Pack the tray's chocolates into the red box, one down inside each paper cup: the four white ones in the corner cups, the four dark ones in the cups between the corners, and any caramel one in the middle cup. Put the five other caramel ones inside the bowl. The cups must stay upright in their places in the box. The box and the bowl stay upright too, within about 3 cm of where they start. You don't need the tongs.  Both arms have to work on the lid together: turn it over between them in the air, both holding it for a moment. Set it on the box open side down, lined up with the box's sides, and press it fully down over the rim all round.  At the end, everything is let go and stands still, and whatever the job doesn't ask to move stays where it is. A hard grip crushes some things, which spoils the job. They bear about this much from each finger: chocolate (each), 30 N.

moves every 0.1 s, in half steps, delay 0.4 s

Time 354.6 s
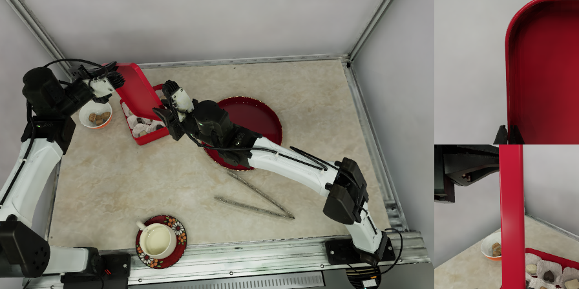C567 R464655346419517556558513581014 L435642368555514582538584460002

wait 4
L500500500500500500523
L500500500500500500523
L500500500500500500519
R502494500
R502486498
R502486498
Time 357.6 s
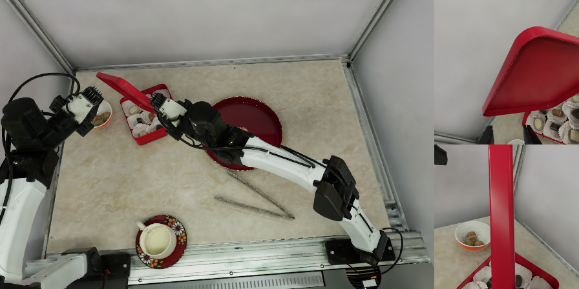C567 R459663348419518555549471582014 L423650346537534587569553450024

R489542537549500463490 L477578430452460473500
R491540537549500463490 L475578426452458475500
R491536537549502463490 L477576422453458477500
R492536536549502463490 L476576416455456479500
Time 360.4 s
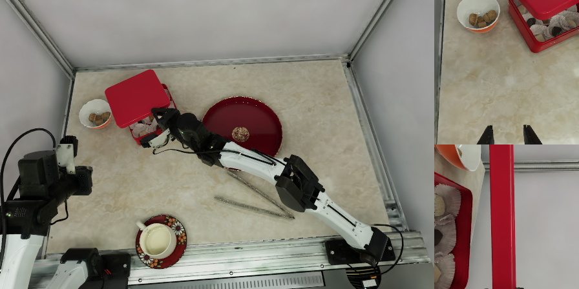C567 R451690360424516563487401510014 L411679307499579561600500501024

R507542513496506494490
R505530510498506494490
R504510506
R500490502
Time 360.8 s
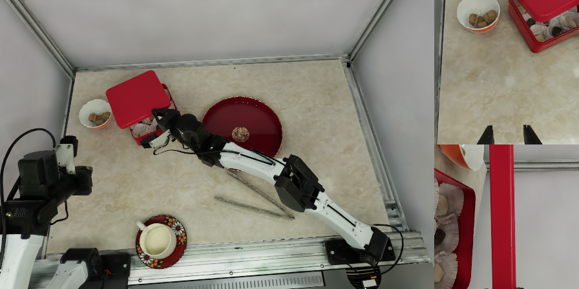C567 R451693360424517563486401510014 L411679307499579561600500501024

R498480498
R496480498
R496480498
R496480498
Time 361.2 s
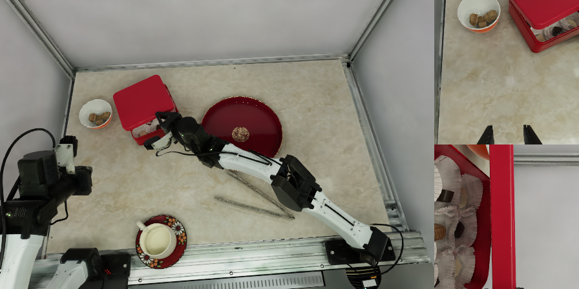C567 R453699362427520565483402511014 L411679307499579561600500501024

R498484498
R498490496
R498492496
R498492496
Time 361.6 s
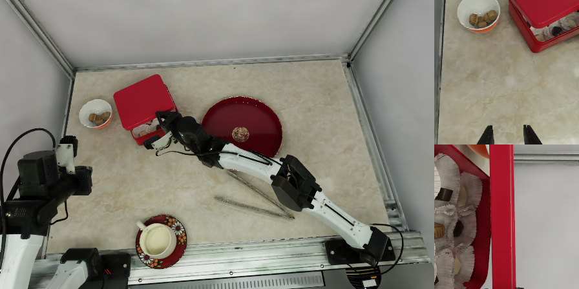C567 R452698362427520565483402511014 L411679307499579561600500501024

R500492498
R500492500
R500492500
R500492500
R500492500
R500492498
R500492498
R500496498500498502490
R502500496
R500506496
R500514494
R498514498
R498520498500498502490
R498524498
R498532498
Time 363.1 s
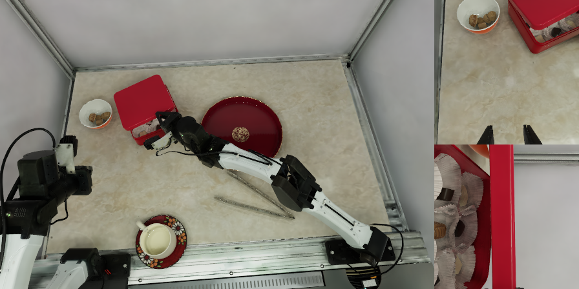C567 R453699362427521565482402512014 L411679308500579562600500501024

R500534498
R502540500496498500490
R508542501
R514542503
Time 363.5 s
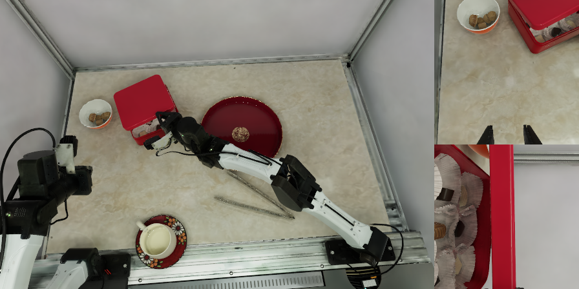C567 R453699362427520565483402511014 L411679308500579562600500501024

R520540505
R524526508
R523504510
R526500508
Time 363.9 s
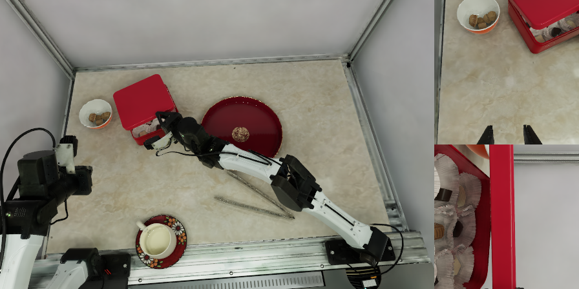C567 R453701362427520565483402512014 L411679308500579562600500501024

R524502504
R522504500
R518506495496500504490
R517510493494500504490
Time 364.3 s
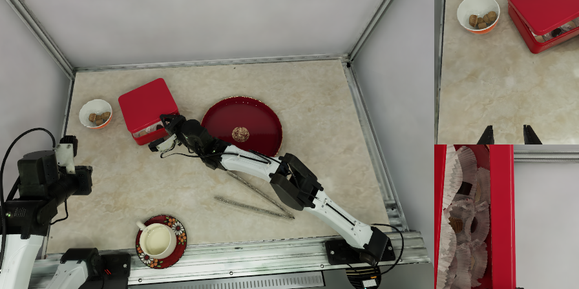C567 R456704362427521565482402512014 L411679308500579562600500501024

R517514493494502506490
R515516493493502508490
R513518493493502508490
R509520493493502510490
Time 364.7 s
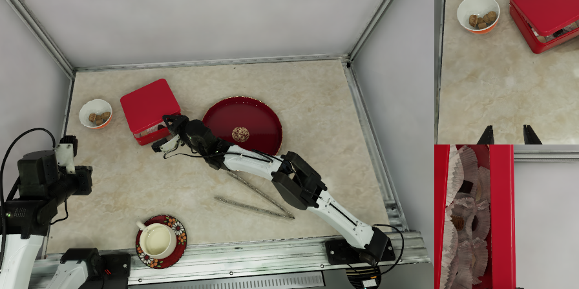C567 R458704361426521564483402512014 L411679308500579562600500501024

R507520492493502508490
R503522492493502510490
R501522492495502510490
R498522494495502510490
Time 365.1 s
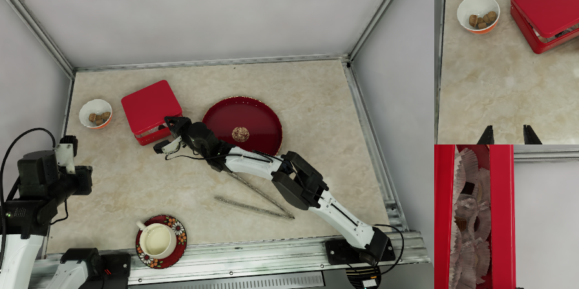C567 R459705360426519564486402513014 L411679308500579562600500501024

R498524494497504510490
R496530494497504508490
R498534494498502506490
R497540492
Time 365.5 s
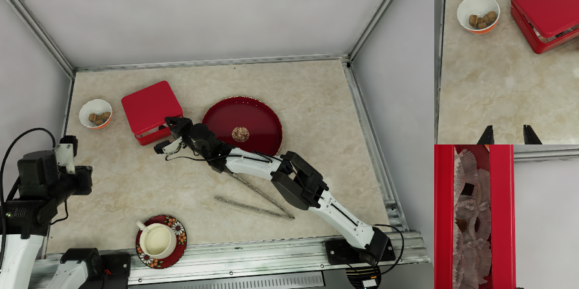C567 R459705360425517564490401514014 L411679308500579562600500501024

R497544490
R497546490
R499548490
R497550490494500500490
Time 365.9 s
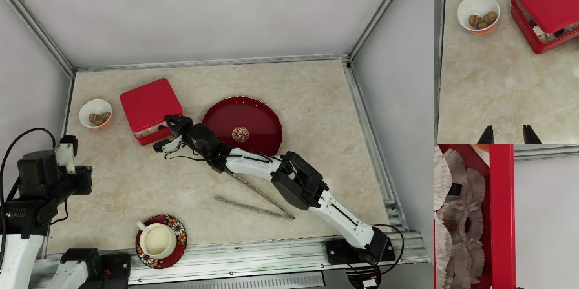C567 R459703361426513565493401512014 L411679308500579562600500501024

R499550490494500498490
R501548492494500496490
R502536496496502496490
R502514500
